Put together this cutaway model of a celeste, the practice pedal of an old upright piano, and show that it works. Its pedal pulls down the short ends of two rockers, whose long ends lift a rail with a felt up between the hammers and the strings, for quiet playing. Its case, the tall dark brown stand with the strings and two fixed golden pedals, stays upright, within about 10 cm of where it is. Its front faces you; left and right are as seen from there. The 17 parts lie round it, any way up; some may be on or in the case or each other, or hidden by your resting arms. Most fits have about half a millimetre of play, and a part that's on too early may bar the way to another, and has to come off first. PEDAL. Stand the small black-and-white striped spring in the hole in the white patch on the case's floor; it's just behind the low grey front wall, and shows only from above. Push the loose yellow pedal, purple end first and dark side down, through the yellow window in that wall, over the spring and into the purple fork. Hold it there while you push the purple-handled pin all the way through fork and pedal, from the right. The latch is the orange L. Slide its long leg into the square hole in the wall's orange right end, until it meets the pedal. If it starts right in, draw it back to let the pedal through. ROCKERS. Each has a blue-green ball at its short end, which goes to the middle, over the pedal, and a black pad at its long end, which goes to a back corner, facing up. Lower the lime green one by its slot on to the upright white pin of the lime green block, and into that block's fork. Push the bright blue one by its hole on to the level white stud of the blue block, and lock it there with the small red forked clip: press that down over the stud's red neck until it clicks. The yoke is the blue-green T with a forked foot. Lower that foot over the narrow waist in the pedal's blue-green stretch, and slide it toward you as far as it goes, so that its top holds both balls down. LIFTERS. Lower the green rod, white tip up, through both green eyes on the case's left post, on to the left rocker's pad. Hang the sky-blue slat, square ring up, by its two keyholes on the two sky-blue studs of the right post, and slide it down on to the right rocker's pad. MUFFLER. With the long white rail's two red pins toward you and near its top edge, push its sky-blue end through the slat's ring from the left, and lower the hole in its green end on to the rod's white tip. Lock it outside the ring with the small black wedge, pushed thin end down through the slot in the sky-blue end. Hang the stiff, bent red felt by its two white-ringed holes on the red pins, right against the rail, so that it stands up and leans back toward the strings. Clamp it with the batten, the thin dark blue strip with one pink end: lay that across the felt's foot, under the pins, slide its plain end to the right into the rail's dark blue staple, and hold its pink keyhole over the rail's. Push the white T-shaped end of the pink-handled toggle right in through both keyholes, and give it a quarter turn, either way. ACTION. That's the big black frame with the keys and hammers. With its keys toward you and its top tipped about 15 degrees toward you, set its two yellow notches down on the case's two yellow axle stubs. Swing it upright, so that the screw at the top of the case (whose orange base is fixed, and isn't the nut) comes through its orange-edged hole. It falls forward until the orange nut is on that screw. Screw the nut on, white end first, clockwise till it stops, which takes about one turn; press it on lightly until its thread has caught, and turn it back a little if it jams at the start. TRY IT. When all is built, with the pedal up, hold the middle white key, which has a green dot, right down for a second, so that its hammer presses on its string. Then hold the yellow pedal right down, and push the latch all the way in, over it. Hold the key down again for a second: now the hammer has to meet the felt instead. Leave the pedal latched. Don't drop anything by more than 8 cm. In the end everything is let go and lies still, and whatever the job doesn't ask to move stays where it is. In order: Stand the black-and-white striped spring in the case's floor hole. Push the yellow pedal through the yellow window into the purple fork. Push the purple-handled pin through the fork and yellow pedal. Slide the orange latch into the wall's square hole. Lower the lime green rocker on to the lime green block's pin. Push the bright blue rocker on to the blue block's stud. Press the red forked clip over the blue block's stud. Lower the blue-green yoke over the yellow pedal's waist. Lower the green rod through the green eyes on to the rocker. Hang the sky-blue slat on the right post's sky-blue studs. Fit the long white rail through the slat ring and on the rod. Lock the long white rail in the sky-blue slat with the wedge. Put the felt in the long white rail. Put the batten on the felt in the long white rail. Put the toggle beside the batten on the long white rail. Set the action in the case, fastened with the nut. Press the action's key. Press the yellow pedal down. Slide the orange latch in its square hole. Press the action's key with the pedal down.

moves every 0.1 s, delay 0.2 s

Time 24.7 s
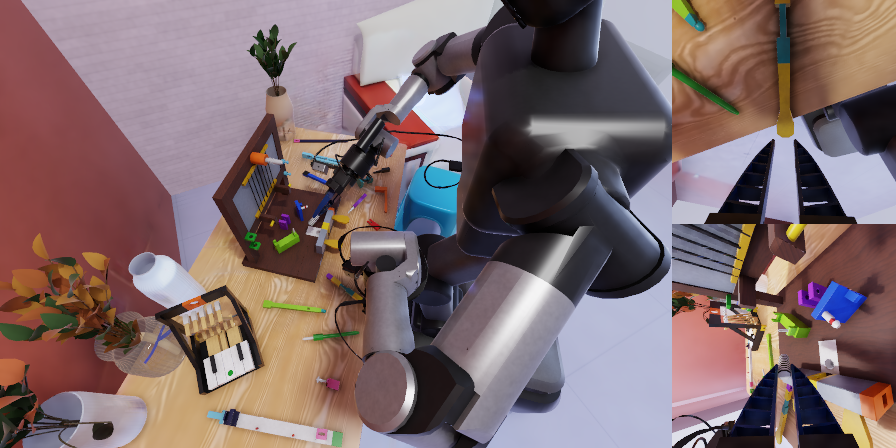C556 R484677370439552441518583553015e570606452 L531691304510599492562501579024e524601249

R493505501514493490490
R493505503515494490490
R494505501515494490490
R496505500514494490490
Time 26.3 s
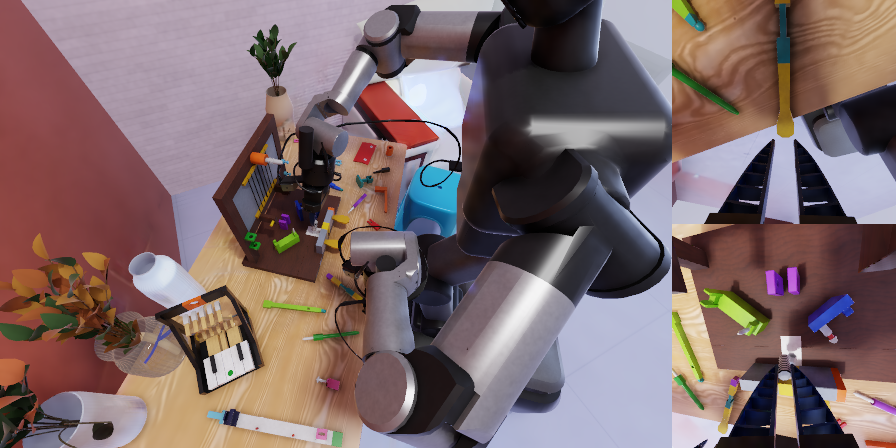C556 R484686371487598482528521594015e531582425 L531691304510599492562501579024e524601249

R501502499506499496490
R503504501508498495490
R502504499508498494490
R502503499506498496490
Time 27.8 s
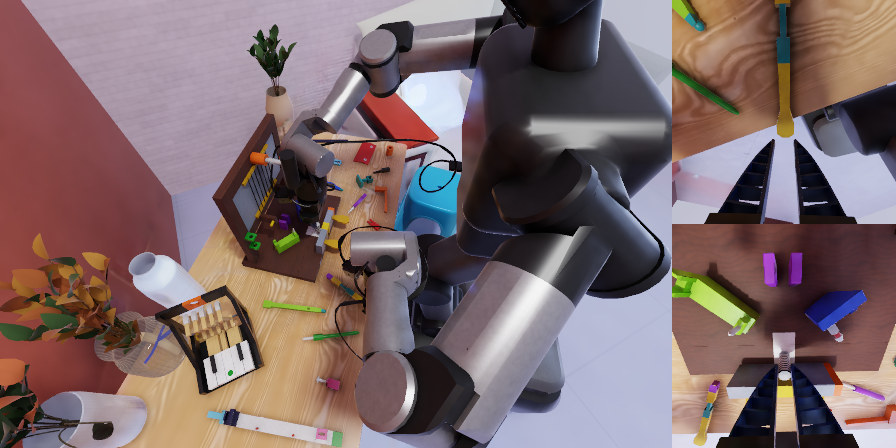C556 R486689371499600500524500597015e527584409 L531691304510599492562501579024e524601249

R501502500
hold
hold
R501501499
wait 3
R501501499
R501501499500500499490
hold
hold
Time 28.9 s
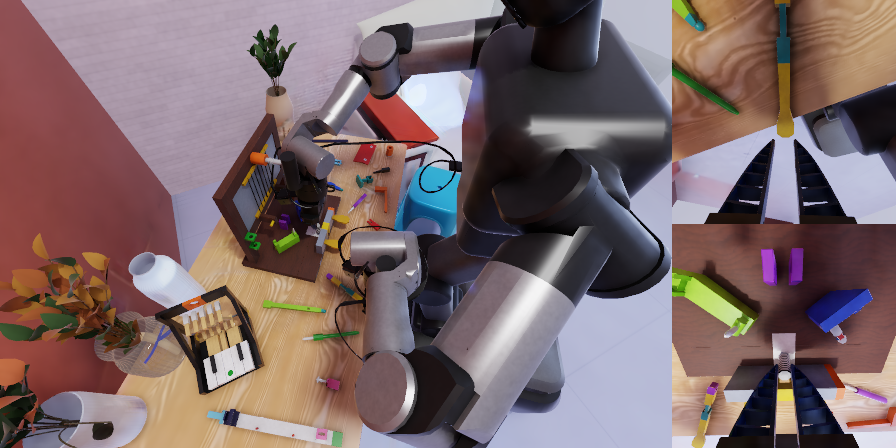C556 R486690371500600500524500597015e527585409 L531691304510599492562501579024e524601249

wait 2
R501501500
R501503500
R501503500
R500503500
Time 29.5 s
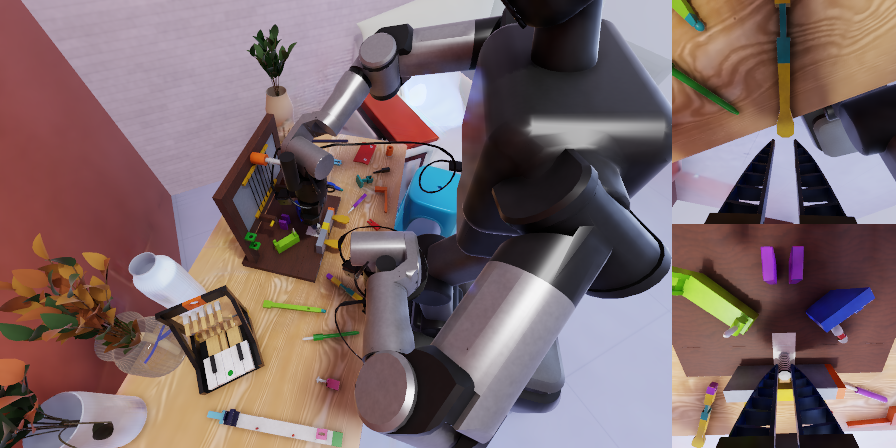C556 R486691371500600500524500597015e527586408 L531691304510599492562501579024e524601249

R499502500
R499502500
R499503501
R499503501
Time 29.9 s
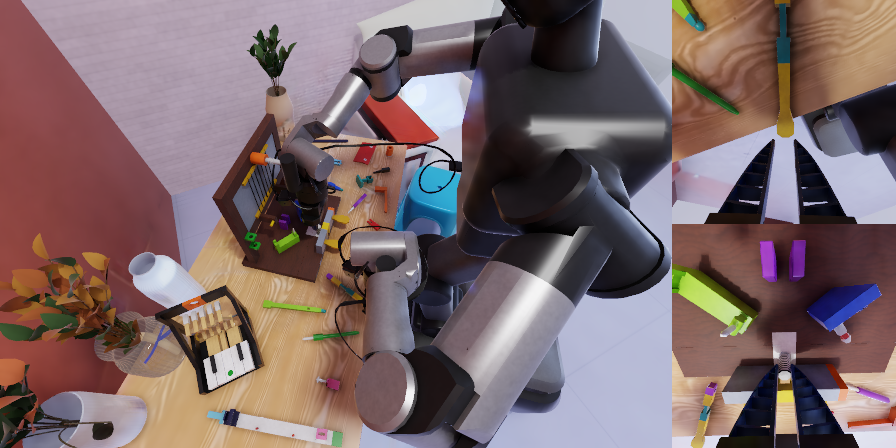C556 R487692371501600500524500597015e527586408 L531691304510599492562501579024e524601249

R499502501
hold
hold
hold
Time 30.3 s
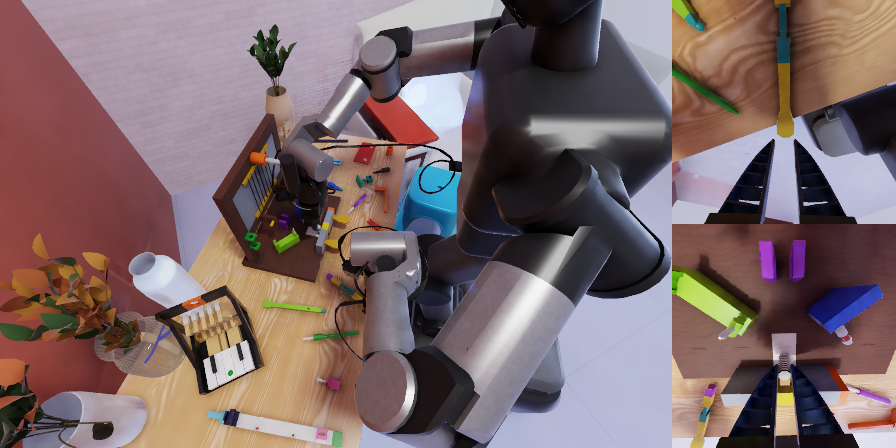C556 R486692371501600500524500597015e527587408 L531691304510599492562501579024e524601249

R500503500
R500504500
R500504500
R500504500
R500503500
hold
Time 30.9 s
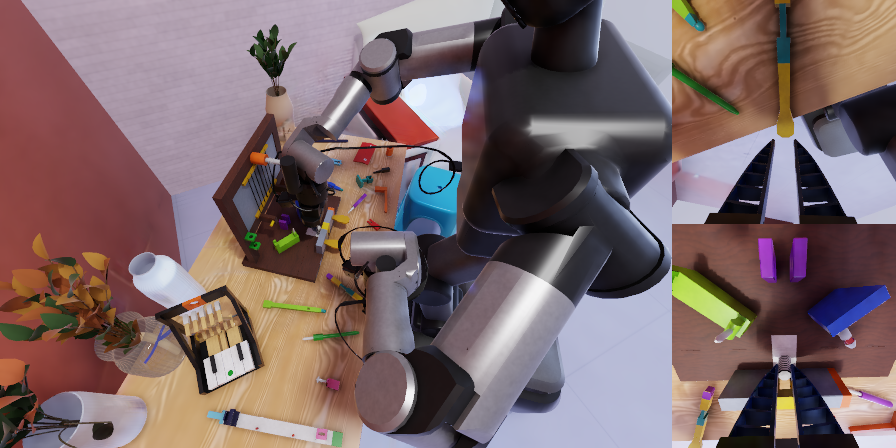C556 R486694371500600500524500597015e527588407 L531691304510599492562501579024e524601249

hold
hold
R500500500500500500514
R500500500500500500508
R500500500500500500506
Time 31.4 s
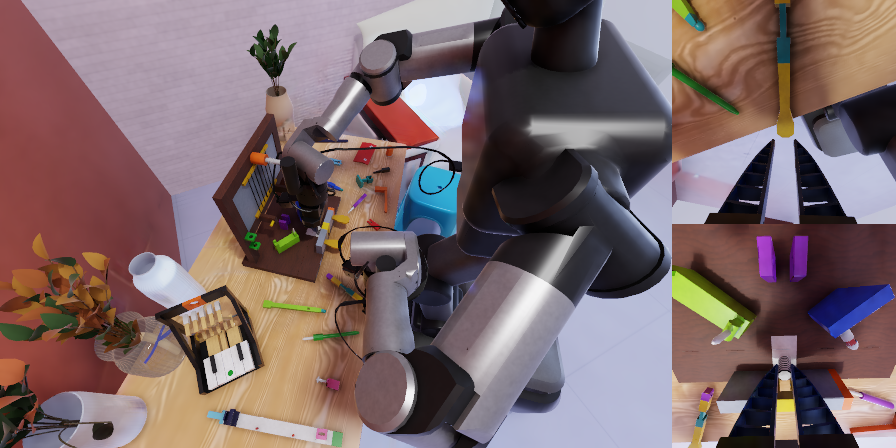C556 R486694371500600500524500597016e528588407 L531691304510599492562501579024e524601249

hold
hold
hold
hold
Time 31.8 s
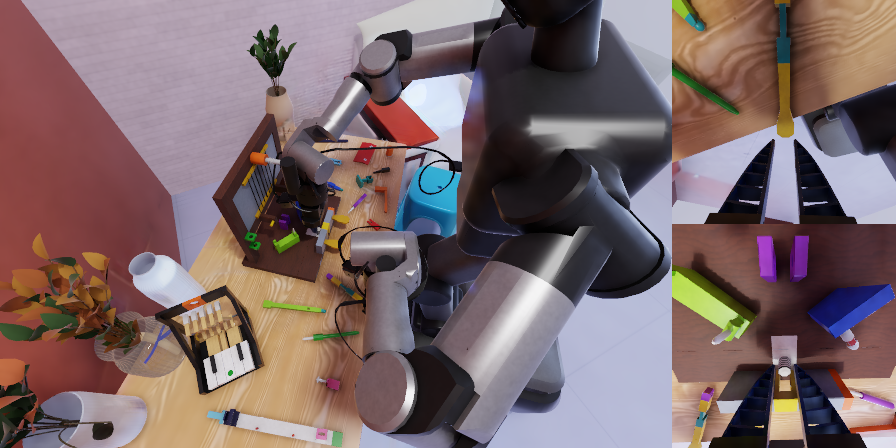C556 R486694371500600500524500597024e527587407 L531691304510599492562501579024e524601249

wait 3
R499489500e498492505
R499467500e496477514
R497459500e495471516
R496474499e497482509
R499492499
R501498499
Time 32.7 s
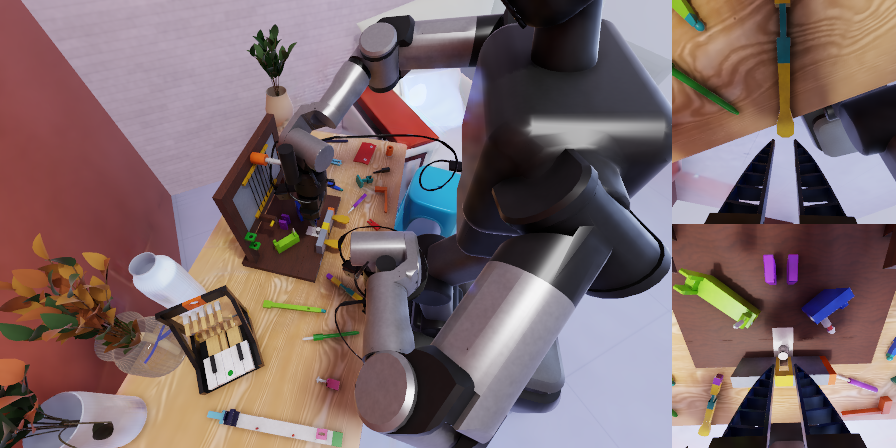C556 R486685371501600500525500597024e526582410 L531691304510599492562501579024e524601249

hold
R499498500
R499498500
hold
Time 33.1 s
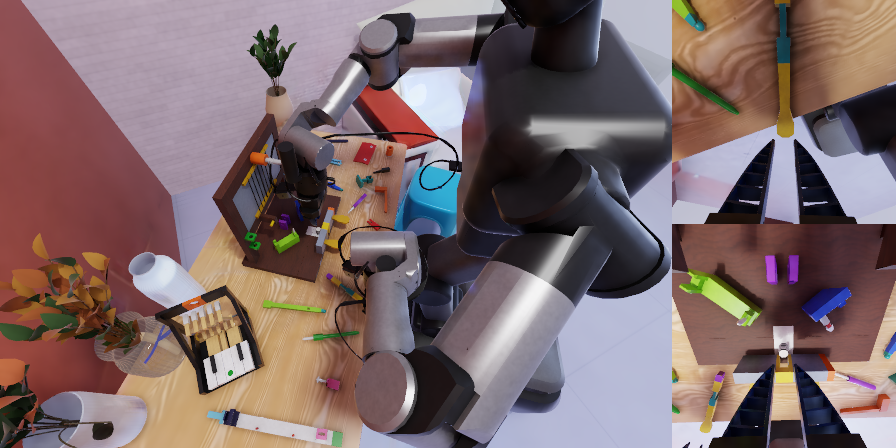C556 R486683371501600500524500597024e526581411 L531691304510599492562501579024e524601249

hold
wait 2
L501506499500500500520
L502512499500500500520
L503515498500501500511
